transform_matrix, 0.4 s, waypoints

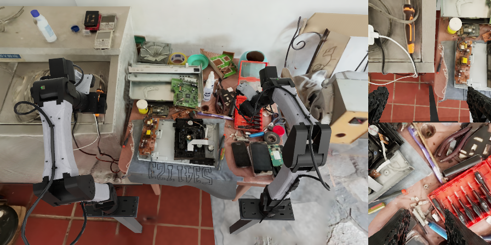R 383 -231 159, 25 34 -91, 75 -66 -5, 43. L 273 350 313, 45 -1 -89, 1 -100 2, 94. Camera -192 24 964, 53 0 -85, 2 -100 1
right matrix: 0.619 0.746 0.246 0.383 0.665 -0.665 0.340 -0.231 0.417 -0.047 -0.908 0.159; gripper: 0.043
left matrix: 0.892 0.006 0.452 0.273 0.013 -1.000 -0.013 0.350 0.452 0.018 -0.892 0.313; gripper: 0.094

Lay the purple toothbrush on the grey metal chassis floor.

right matrix: 0.156 0.985 0.076 0.446 0.857 -0.174 0.486 -0.151 0.491 -0.011 -0.871 0.074; gripper: 0.024
